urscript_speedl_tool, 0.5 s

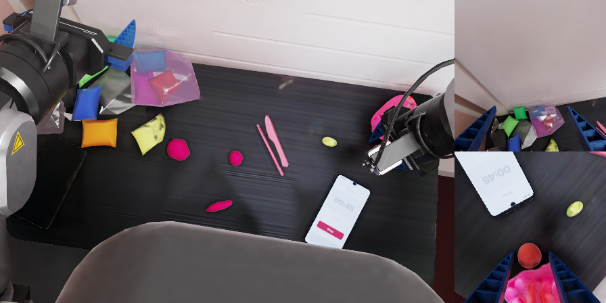R 287 920 196, -26 97 -5, -53 -10 84, 50. L -182 651 327, 24 60 76, 95 0 -30, 101. Camera 941, 0 98 21, 100 0 0

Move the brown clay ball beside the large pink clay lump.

speedl(in_tool([-0.001, 0.002, 0.013, 0.00, 0.00, 0.00]), a=5) # right
rq_move(130) # right
speedl(in_tool([0.000, 0.000, 0.000, 0.00, 0.00, 0.00]), a=5) # left
rq_move(0) # left
